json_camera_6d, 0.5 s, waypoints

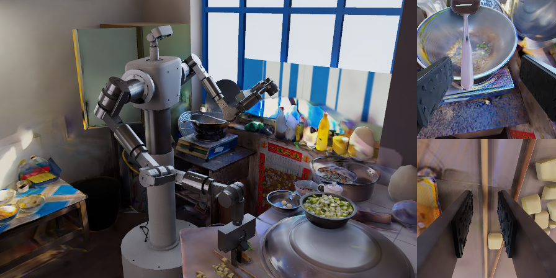R 110 481 1446, 1 94 34, -74 24 -63, 22. L 190 -233 2459, -52 38 77, 75 -23 62, 62. Camera 986, 0 -94 -34
{"right": {"position": [0.110, 0.481, 1.446], "rotation": [0.672, 0.248, -0.698, -0.741, 0.235, -0.629], "gripper": 0.022}, "left": {"position": [0.190, -0.233, 2.459], "rotation": [-0.413, -0.896, 0.162, 0.748, -0.232, 0.622], "gripper": 0.062}}

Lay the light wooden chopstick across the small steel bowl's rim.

{"right": {"position": [0.112, 0.493, 1.452], "rotation": [0.678, 0.245, -0.693, -0.735, 0.241, -0.634], "gripper": 0.020}, "left": {"position": [0.186, -0.230, 2.461], "rotation": [-0.413, -0.897, 0.159, 0.744, -0.231, 0.627], "gripper": 0.062}}
